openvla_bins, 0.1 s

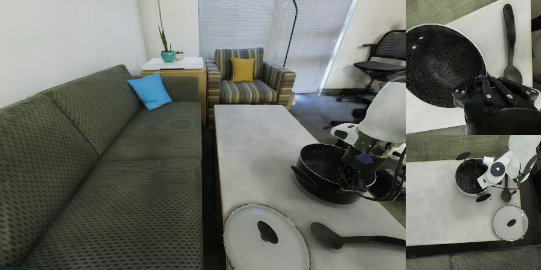R 439 173 516, 4 82 57, -36 54 -76, 5. Camera 521, -1 -84 -54

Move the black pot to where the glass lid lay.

130 131 129 128 127 127 1
